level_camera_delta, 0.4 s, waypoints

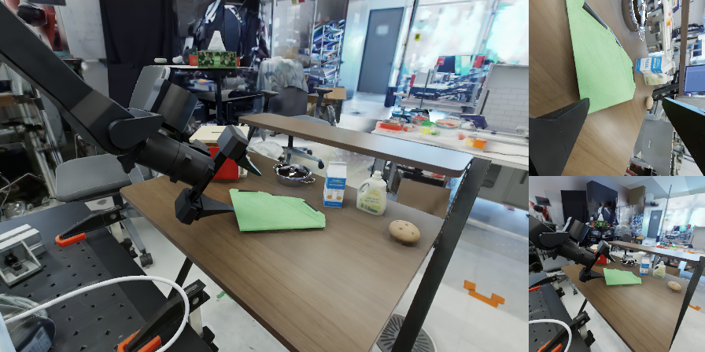R -37 230 440, 75 56 34, 57 -81 8, 86. Camera 311, 1 41 91, 100 -2 0

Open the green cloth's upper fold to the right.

R500519503492496495500
